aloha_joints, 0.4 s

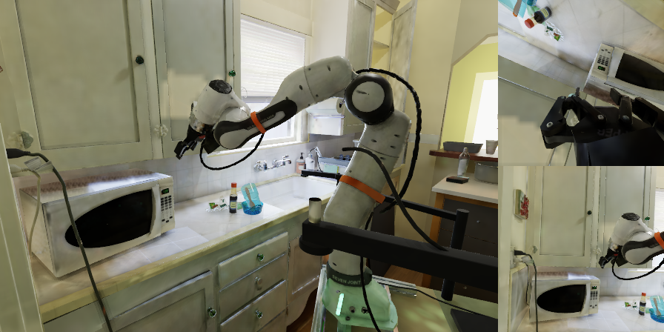R joints -13 -19 13 -128 -32 150 25, 615 -27 385, 66 -32 -68, 14 94 -31, 75. Camera 8 795 549, 37 -90 -21, -93 -38 0
[-0.229, -0.330, 0.231, -2.233, -0.567, 2.616, 0.430, 0.85]

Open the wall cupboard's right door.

[-0.156, -0.483, 0.079, -2.159, -0.517, 2.385, -0.087, 0.85]
